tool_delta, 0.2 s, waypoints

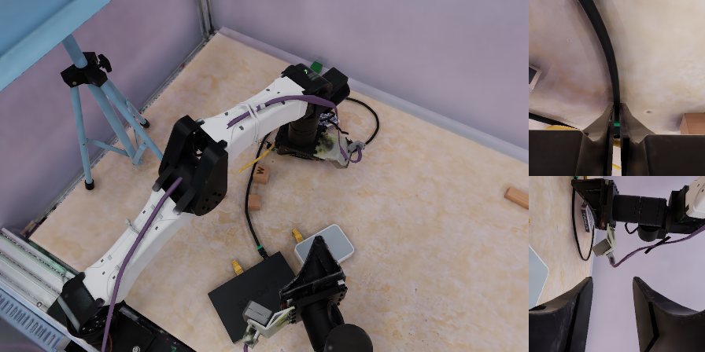R 86 627 199, -32 15 93, -5 -99 14, 39. L 46 749 477, 1 100 7, -36 7 -93, 5. Camera 762, 0 88 48, 100 0 0

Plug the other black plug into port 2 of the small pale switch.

R500500500500500500501 L539499497507507500495
